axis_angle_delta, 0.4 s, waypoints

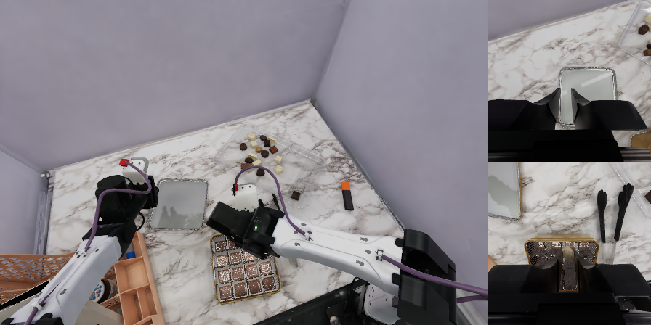R 284 -68 90, 46 -5 -89, -16 -99 -3, 23. L 516 169 97, 80 -29 -53, -35 -94 0, 26. Camera 125 -10 756, 50 -17 -85, -34 -94 -1

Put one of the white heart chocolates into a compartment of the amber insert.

right position: -0.4 -0.2 -1.3; rotation: -0.94 0.07 -0.33 1.7; gripper: 0.0
left position: 0.0 0.0 0.0; rotation: 0.12 -0.94 0.32 0.1; gripper: 2.6
